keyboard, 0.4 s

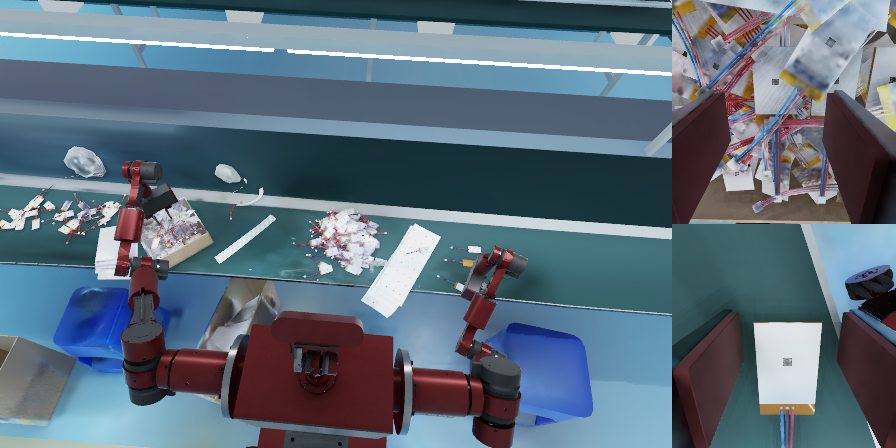R 519 1321 543, 0 100 0, -49 0 -87, 42. L -661 1199 779, -1 100 0, 79 0 61, 41. Camera 1335, 1 84 53, 100 -1 0

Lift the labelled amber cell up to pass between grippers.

R> d2 f1 w1 x20
